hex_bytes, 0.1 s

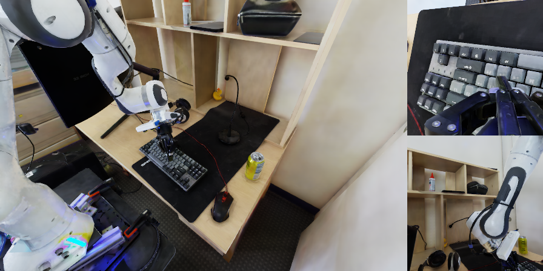R -156 575 506, 19 77 -60, -75 51 42, 0. Camera 628, 0 65 76, 100 1 0

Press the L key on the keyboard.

800800800800800800FFA
